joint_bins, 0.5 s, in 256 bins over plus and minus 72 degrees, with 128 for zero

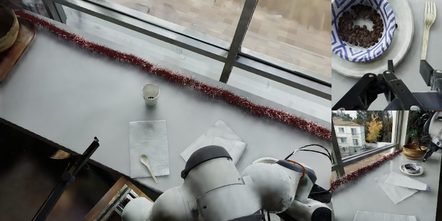R joints -10 15 -28 -135 49 154 94, 437 -333 105, 30 4 -95, 12 -99 0, 44. Camera -19 -36 1270, 36 27 -89, 63 -78 1

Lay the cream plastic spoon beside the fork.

137 100 138 97 118 139 128 127
